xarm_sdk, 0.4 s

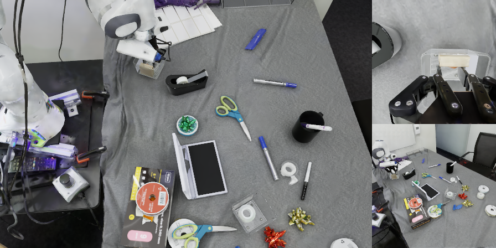R 368 236 54, 0 0 -100, -90 43 0, 37. Camera 448 -536 1046, 3 45 -89, 100 -7 0
arm.set_servo_cartesian([367.6, 236.1, 53.9, -179.8, -0.1, -115.7])
arm.set_gripper_position(355)

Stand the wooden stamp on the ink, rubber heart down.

arm.set_servo_cartesian([368.1, 238.1, 53.1, -179.7, -0.2, -115.7])
arm.set_gripper_position(283)
